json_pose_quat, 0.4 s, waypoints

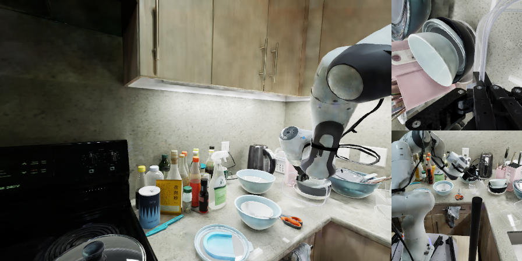R 602 -393 159, 15 -72 -67, -18 65 -74, 4. Camera 135 470 459, 88 -46 -10, -46 -89 2
{"arm": {"position": [0.602, -0.393, 0.159], "rotation": [0.034, -0.114, 0.908, -0.402], "gripper": 0.004}}

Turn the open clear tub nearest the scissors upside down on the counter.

{"arm": {"position": [0.611, -0.389, 0.137], "rotation": [0.054, -0.091, 0.845, -0.523], "gripper": 0.000}}
